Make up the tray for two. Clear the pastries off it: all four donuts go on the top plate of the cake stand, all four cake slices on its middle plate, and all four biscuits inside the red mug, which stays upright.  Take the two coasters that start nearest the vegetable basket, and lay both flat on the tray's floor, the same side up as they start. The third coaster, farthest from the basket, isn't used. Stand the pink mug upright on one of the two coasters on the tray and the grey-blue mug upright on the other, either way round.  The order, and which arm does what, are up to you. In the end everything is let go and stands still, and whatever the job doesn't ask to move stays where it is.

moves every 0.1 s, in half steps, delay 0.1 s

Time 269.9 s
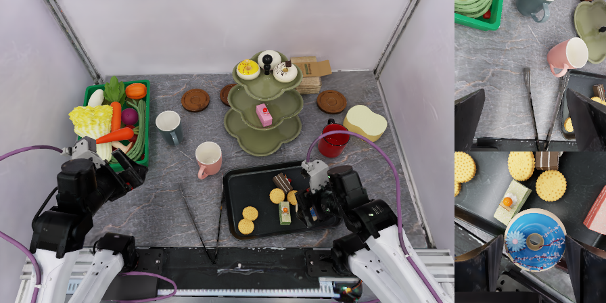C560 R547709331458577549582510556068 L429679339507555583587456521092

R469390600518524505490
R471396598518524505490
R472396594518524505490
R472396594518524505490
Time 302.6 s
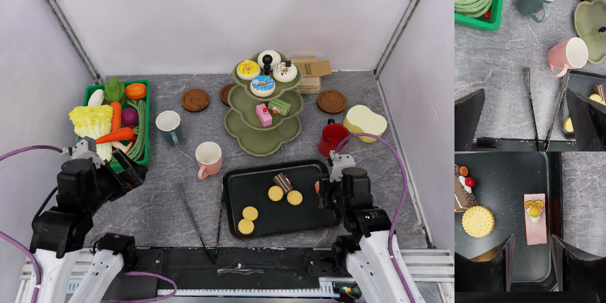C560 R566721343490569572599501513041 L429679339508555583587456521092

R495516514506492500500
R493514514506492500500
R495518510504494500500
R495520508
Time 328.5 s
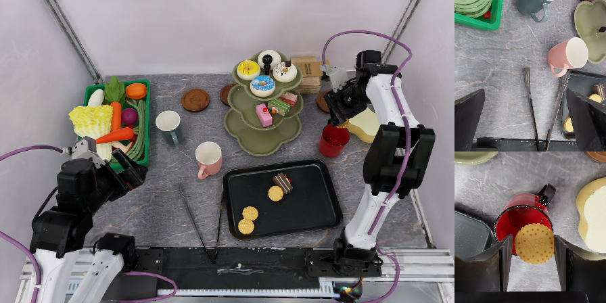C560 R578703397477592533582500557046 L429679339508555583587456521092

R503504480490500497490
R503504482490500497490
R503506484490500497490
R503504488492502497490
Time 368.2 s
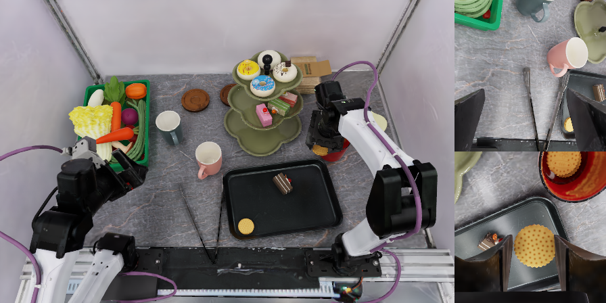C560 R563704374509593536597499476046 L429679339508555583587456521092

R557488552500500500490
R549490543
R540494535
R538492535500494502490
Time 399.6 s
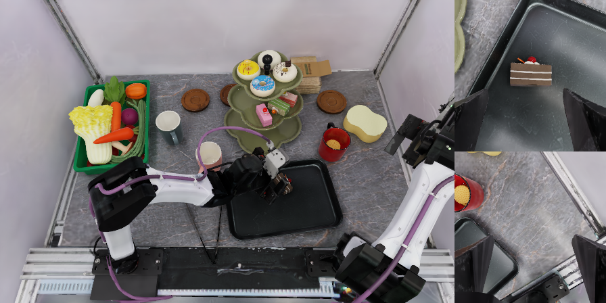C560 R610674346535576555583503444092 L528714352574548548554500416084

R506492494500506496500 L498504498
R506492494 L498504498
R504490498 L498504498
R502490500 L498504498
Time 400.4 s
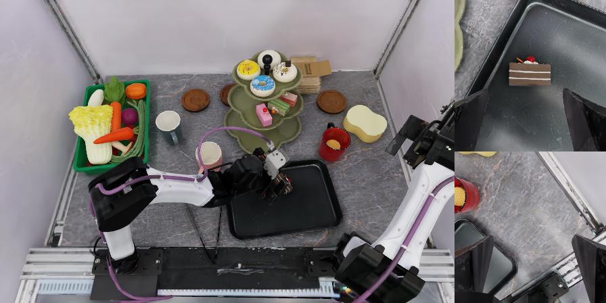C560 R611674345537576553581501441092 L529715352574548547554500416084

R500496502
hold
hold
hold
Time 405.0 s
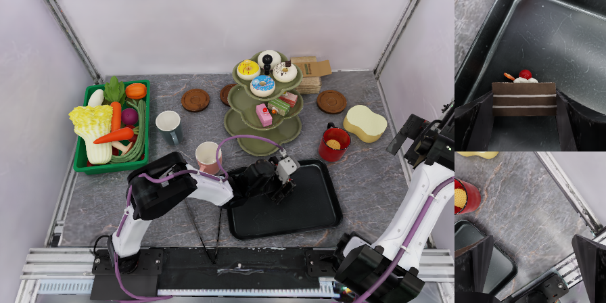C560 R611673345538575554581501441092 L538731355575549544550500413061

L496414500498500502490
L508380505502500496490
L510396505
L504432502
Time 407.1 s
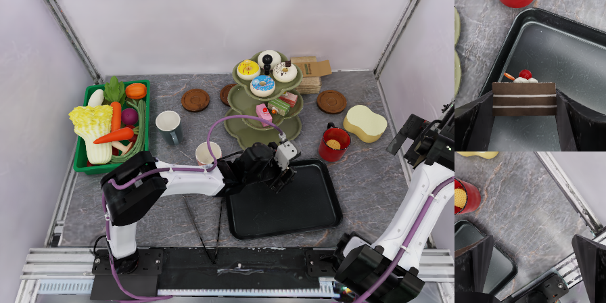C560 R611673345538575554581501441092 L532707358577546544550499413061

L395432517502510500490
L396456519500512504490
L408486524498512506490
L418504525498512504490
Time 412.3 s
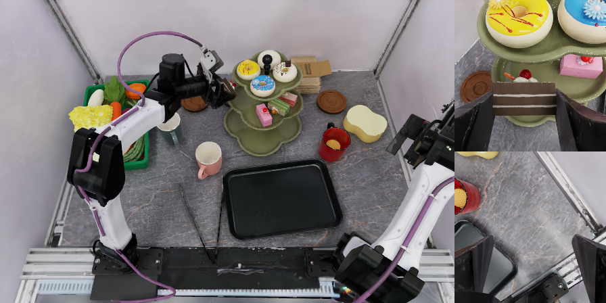C560 R611673345538575554581501441092 L496678411585525546547502412061

L534566508485506511490
L527556510489502509490
L527548514493502508490
L525544514494500506490
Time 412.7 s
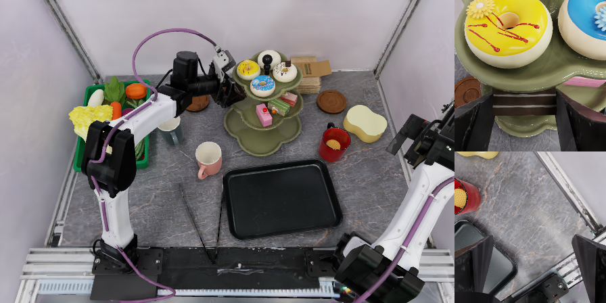C560 R611673345538575554581501441092 L502683413586529542543500410061

L517540511494500506490
L509542509494500506490
L505540508496500506490
L506542506496500504490
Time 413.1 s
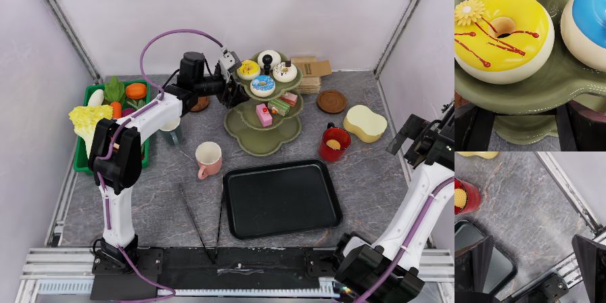C560 R611673345538575554581501441092 L505685415586530541543500410061

L506544506496500504490
L506542506
L504540504
L502538504
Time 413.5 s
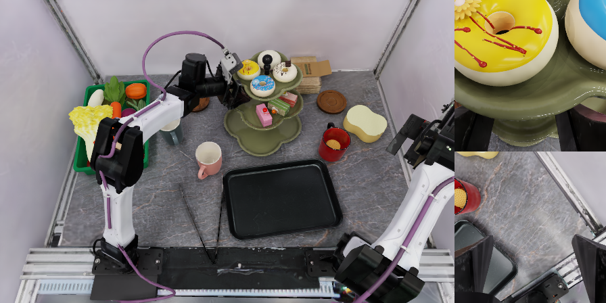C560 R611673345538575554581501441092 L506687415586530541543500410061

L500536502
L500536502496500504490
L500538502494500504490
L500540500494500506490
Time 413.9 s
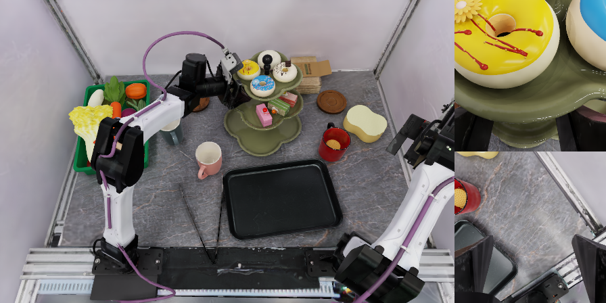C560 R611673345538575554581501441092 L506687415586529541543501410061

L500538500494500506490
L500534500494500504490
L498522498496500504523
L498512498498500502523
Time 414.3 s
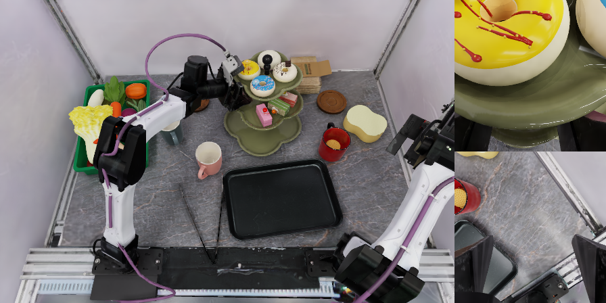C560 R611673345538575554581501441092 L507691416586532541543499410062

L498506498498500502520
L498504498
L498504498
L498504496
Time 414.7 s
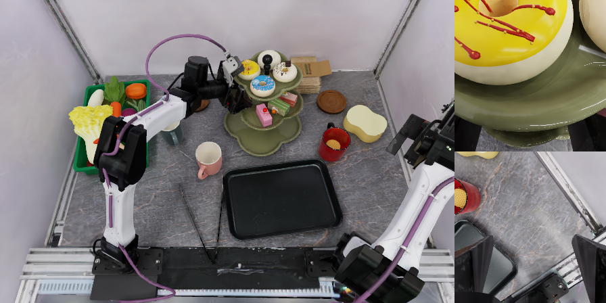C560 R611673345538575554581501441092 L507691416586532541543499410082

L498504498
L498504496
L498504498
hold
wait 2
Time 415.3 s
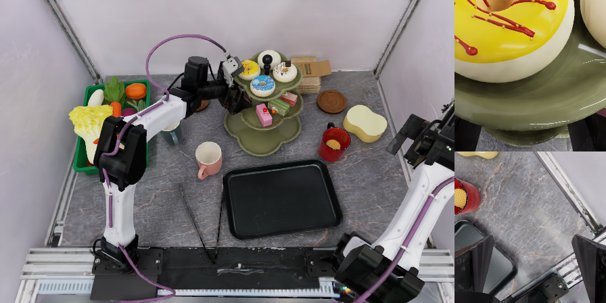C560 R611673345538575554581501441092 L506692415586533540543498410082

hold
L483478487
L468456476500504500500
L442452466
L423436459504502498500
L414432466508500495500
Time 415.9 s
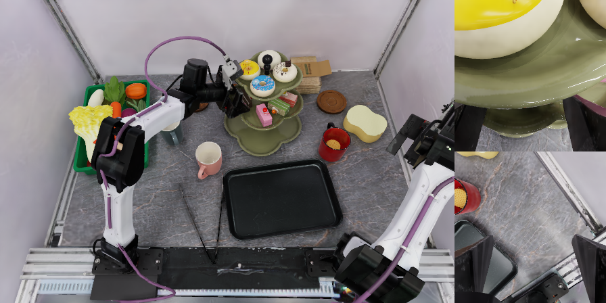C560 R611673345538575554581501441092 L503693412585536538542496410082

L409450484506492500500
L412476500502484506500
L425494505497484510500
L425514519493474516500
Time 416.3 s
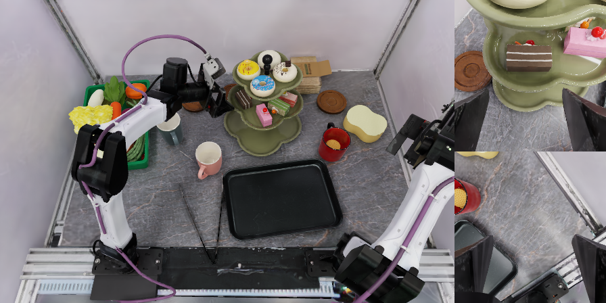C560 R611673345538575554581501441092 L490689410582538544548498412082

L421518535493468520500
L427514537495468518500
L427516549493464520500
L426520561493458522500
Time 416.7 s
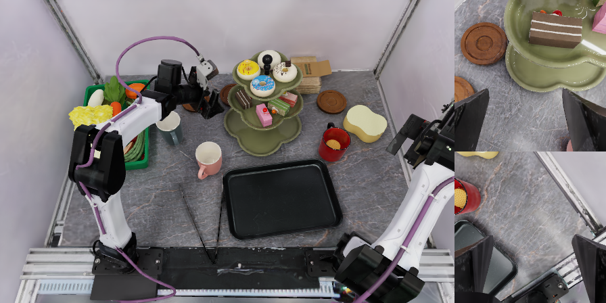C560 R611673345538575554581501441092 L481695413571548551559498419082

L442512556495464518500
L444526564491460521500
L443538568486456523500
L454524559491464517500
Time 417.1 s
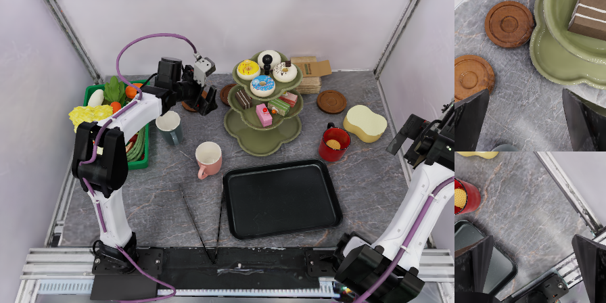C560 R611673345538575554581501441092 L474699421556558559571504429082

L466528564491464517460
L475528568489462517460
L490524588493460518460
L496526586493460518487
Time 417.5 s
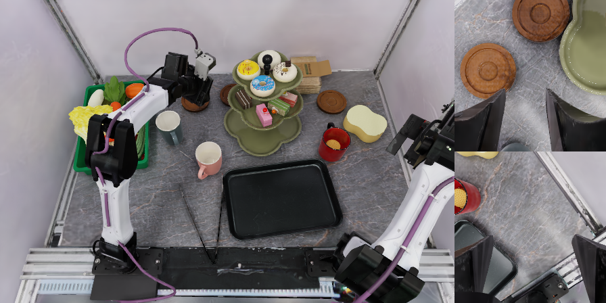C560 R611673345538575554581501441092 L470704430542564564579508439042

L500524552491468513492
L499522540493474510500
L496516534495478508500
L495510540500480504500
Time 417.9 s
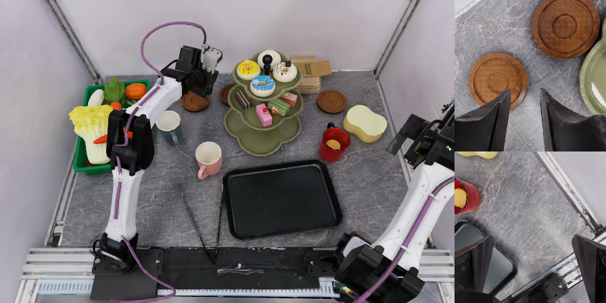C560 R611673345538575554581501441092 L472711440528570566585513450032

L496504530500486502500
L497510516500490500500
L499508508500492498500
L501506510502494496500
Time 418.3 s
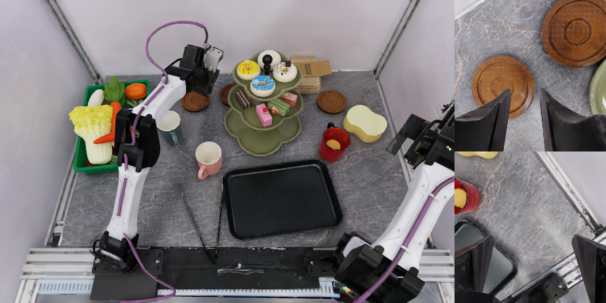C560 R611673345538575554581501441092 L471713442524571566587514453032

L503510510502494496500
L503516510502496496500
L503522512504496496500
L503524512504496496500
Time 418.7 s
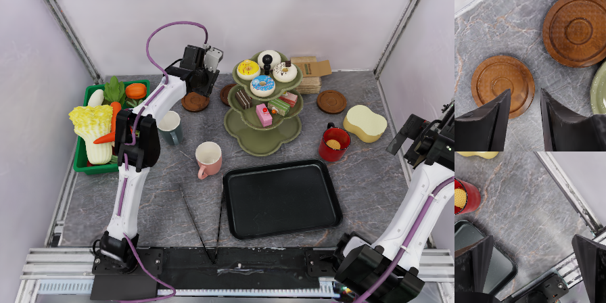C560 R611673345538575554581501441092 L471715442524572566587514453032

L503518512504496496500
L503508514504496496500
L503500514504496496500
L503500512504496496500
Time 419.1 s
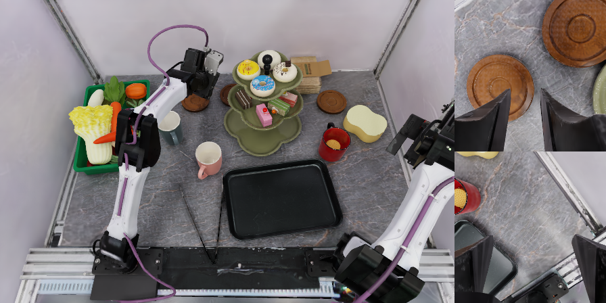C560 R611673345538575554581501441092 L471717442524572565587514453032

L503498512504496496500
L503496514506496496500
L503496512504496496500
L503496510504496496500
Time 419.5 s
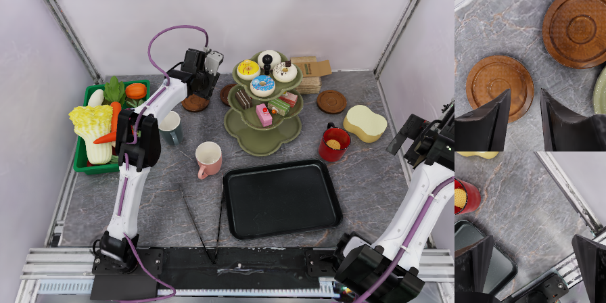C560 R611673345538575554581501441092 L471718443523571566588514454032

L502496506
L502492506
L502492504
L500494502
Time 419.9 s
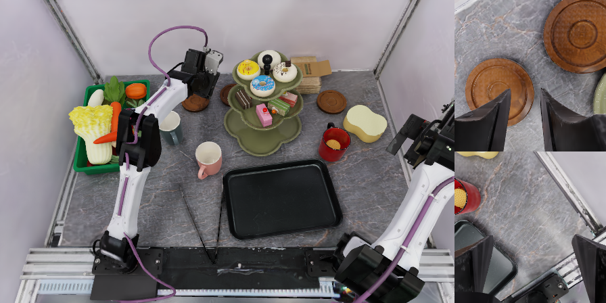C560 R611673345538575554581501441092 L471718444523571567588513455032

L500494500
L500494500
L500494500
L500494500
L500494500
L500494500
L500494500
L500494500
L500494500
L496506494
L493518487504502500500
L491534487
L491536485500502500500
L496506500
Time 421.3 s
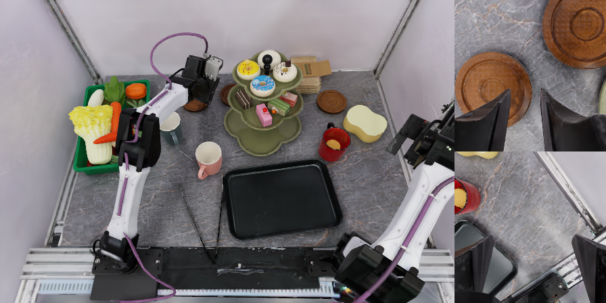C560 R611673345538575554581501441092 L470726441523573565588513455032

L499494508508500499500
L498504502
L494514498
L494522494
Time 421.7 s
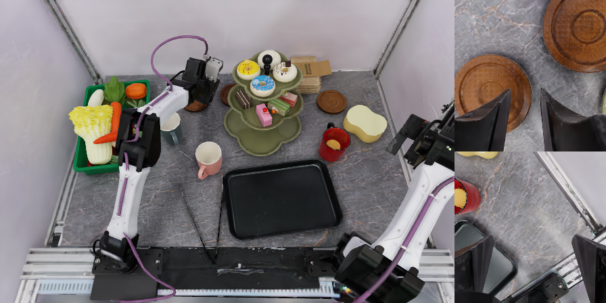C560 R611673345538575554581501441092 L471726443523570568589513456032

L494520494
L494522494
L493528491
L493530491
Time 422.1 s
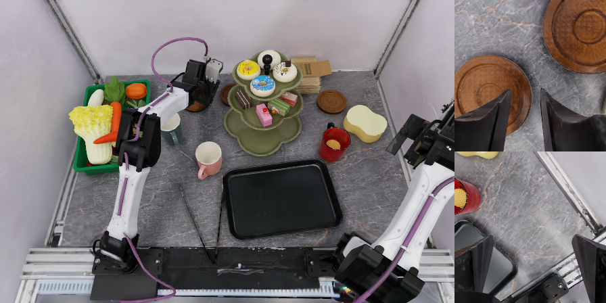C560 R611673345538575554581501441092 L471727443524569568589513456032

L493526491
L493522491
L493522489
L493524489
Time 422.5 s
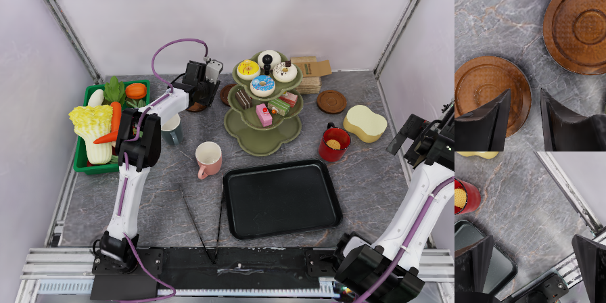C560 R611673345538575554581501441092 L471727443524568569589514456032

L493520489
L494510496
L496504498
hold
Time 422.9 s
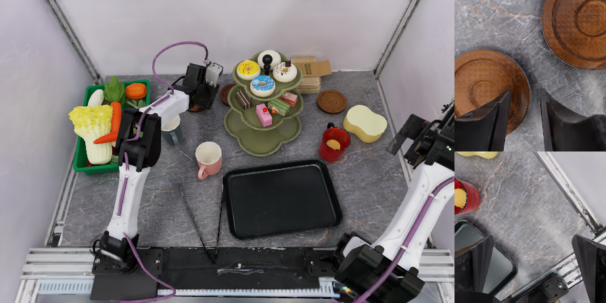C560 R611673345538575554581501441092 L470730442523570567589513456032

hold
hold
L498500500500500500477
L500500500500500500477
L500500500500500500483
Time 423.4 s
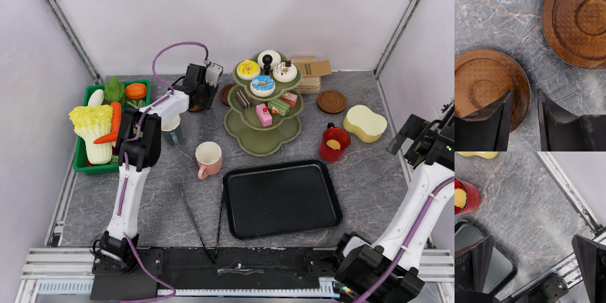C560 R611673345538575554581501441092 L470730442523570567588514455012

hold
hold
hold
L500500500500500500488
hold
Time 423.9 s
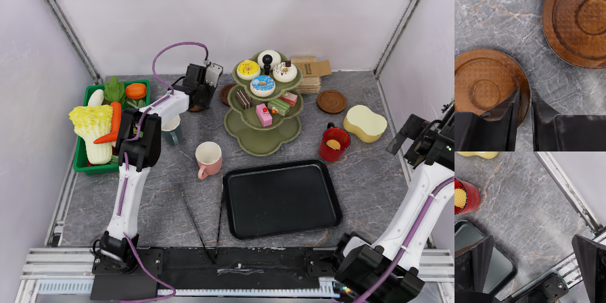C560 R611673345538575554581501441092 L470730442523570567588514455012

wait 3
L500484502502500498490
L500470502
L498462496500500500490
L497454488498502500490
L500416494
L502378502
L505380508
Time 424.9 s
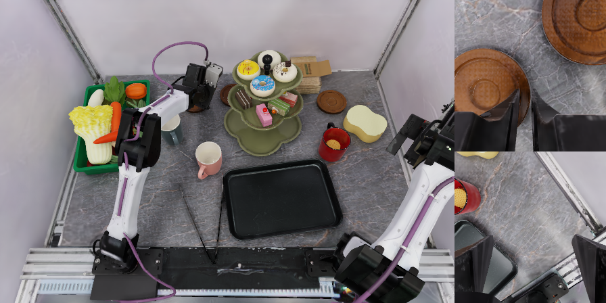C560 R611673345538575554581501441092 L470729440522572566588514455012

L507396511508500497490
L502444496
L499472486
L497472490
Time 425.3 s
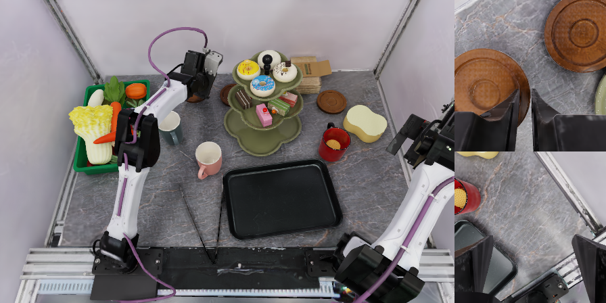C560 R611673345538575554581501441092 L471718443523570567588514455012

L496470494
L498468496
L500468498
L502474500
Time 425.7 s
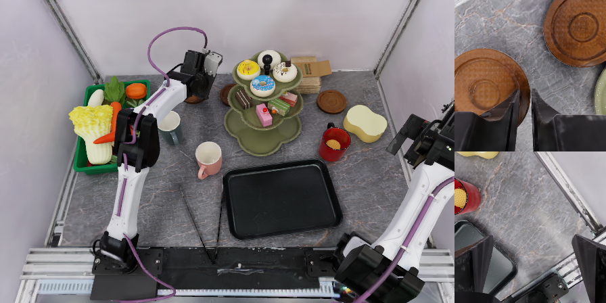C560 R611673345538575554581501441092 L470716442523571567588514455012

L502486502
hold
L500514500
L500514500
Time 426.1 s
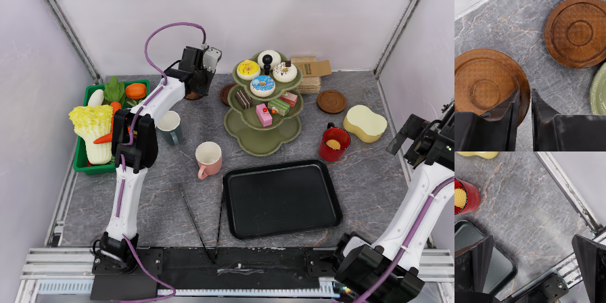C560 R611673345538575554581501441092 L470713442523569568588514455012

L500514500
L502512500
L502512500
L500512500
L500512502
L500512500
L504482468496498502490
L506452434494496502490
L510416406496496502490
L519366397
L519362433512496497490
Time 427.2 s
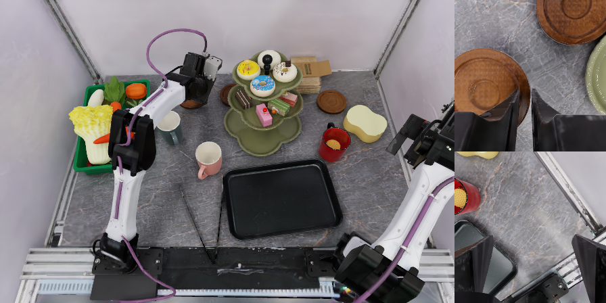C560 R611673345538575554581501441092 L471712430521575562588513455012

L521372433512494495490
L515404421508492499490
L519444403500490502490
L527450398500492502490
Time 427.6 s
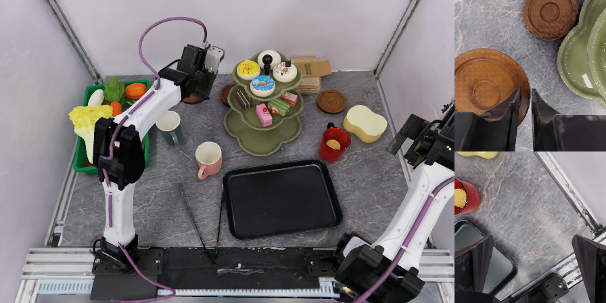C560 R611673345538575554581501441092 L475696420522571567589514456012

L530444410504492498490
L528452416506490498490
L524462417504488498490
L524470417504488498490
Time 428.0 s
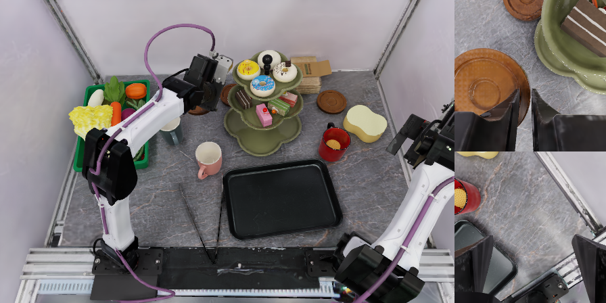C560 R611673345538575554581501441092 L481691406522571567589514457012

L528478416504490498490
L526484414504490500490
L526484416504490500490
L528484418504488500490
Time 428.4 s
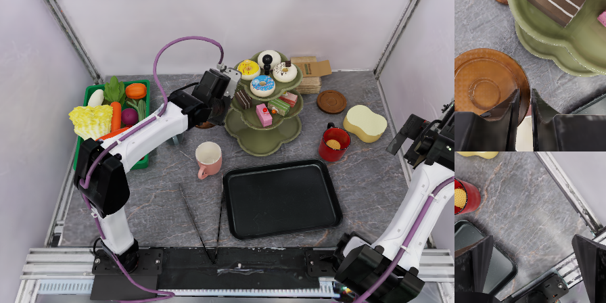C560 R611673345538575554581501441092 L488690392522571567589514457012

L526486418504488500490
L522490415504488500490
L506490442502488502490
L506488442504488502490
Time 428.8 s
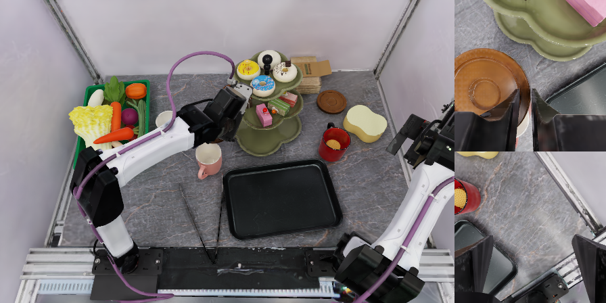C560 R611673345538575554581501441092 L495691378522571567589514457012

L508488442504486502490
L515490427504488502490
L524492413504490500490
L524494413504490500490
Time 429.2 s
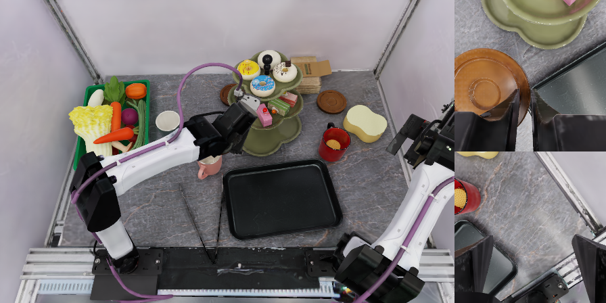C560 R611673345538575554581501441092 L500691368521571567590513458012

L521496419504488500490
L523502427506488500490
L527508432506488500490
L530516436506488500490
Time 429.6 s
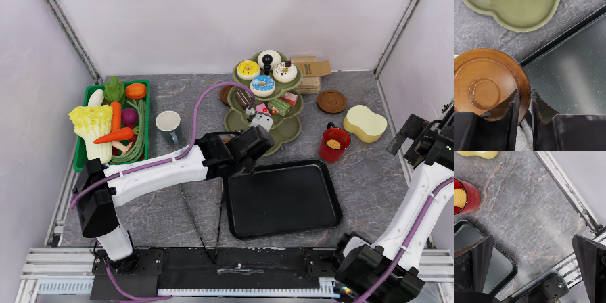C560 R611673345538575554581501441092 L507691355523570568590511457012

L517516459506488502490
L520532465504490504490
L526542468504492506490
L537552460506494506490
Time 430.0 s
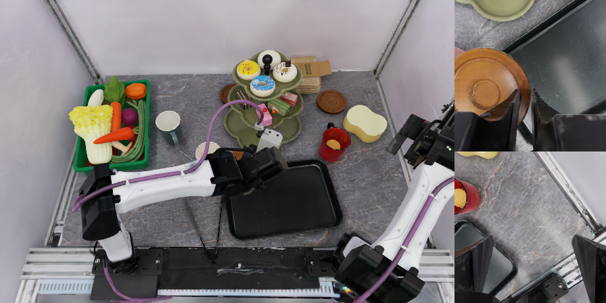C560 R611673345538575554581501441092 L512694347524569568590510459012

L532544468506496504490
L534548474506496504490
L531550484508494503490
L533560484508494505490
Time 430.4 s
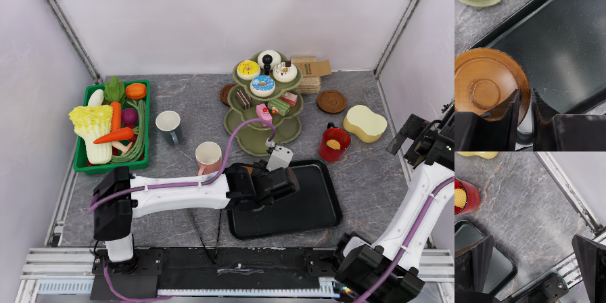C560 R611673345538575554581501441092 L518702340524571567590511457012

L527556486508496507490
L525548486506496504490
L520538493508496503490
L518532497508494503490
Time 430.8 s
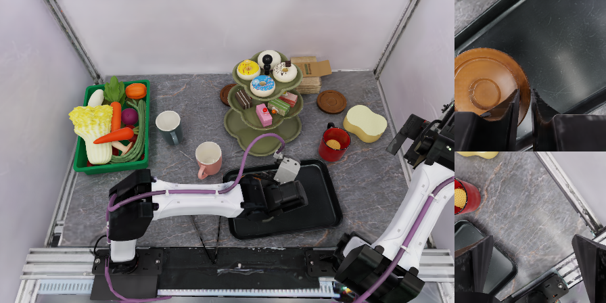C560 R611673345538575554581501441092 L522710337523572566589512456012

L516532497508494503490
L512528497508496505490
L512518501510496503490
L512512503510496503490
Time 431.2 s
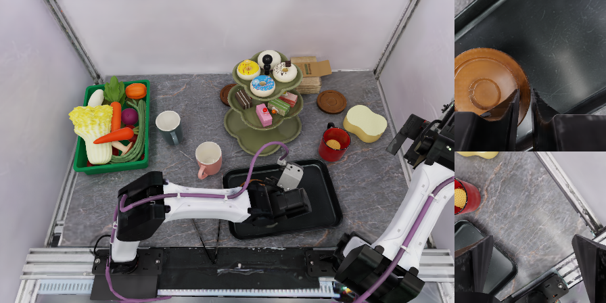C560 R611673345538575554581501441092 L524715335522572566589513456012

L510512503510496503490
L510514503508496503490
L512512503508496503490
L510506505508496501490
